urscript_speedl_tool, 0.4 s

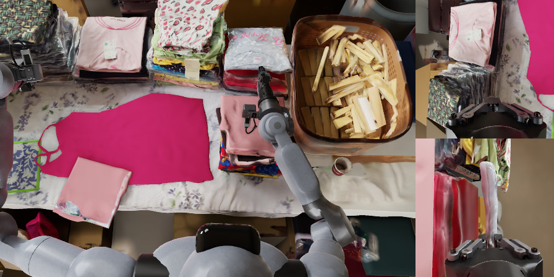R 198 1019 764, -6 22 98, -2 -98 21, 13. L -522 883 632, -10 79 61, 13 62 -78, 0. Camera 1248, 1 91 42, 100 -1 0

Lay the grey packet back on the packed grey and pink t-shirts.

speedl(in_tool([-0.015, -0.064, 0.045, 0.65, 0.00, 0.00]), a=5) # right
rq_move(191) # right
speedl(in_tool([0.000, 0.000, 0.000, 0.00, 0.00, 0.00]), a=5) # left
rq_move(255) # left
